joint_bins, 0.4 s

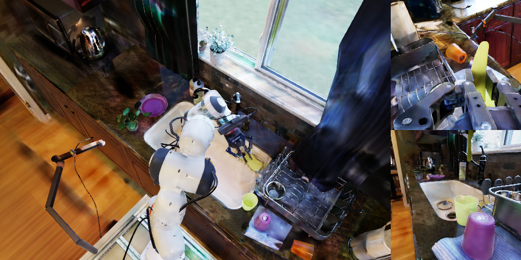R joints -28 9 51 -115 -56 70 -28, 455 -68 307, -24 -90 -36, -91 34 -23, 21. Camera -128 -277 1429, 40 36 -84, 67 -74 0

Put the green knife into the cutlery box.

108 101 95 91 80 193 98 0
